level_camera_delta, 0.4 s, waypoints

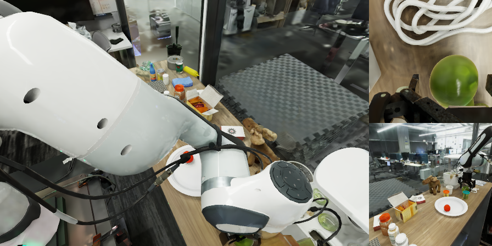R 165 613 144, 1 100 0, -96 1 -29, 83. Camera 644, 0 72 69, 100 0 0

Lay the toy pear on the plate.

R498499500500500501447
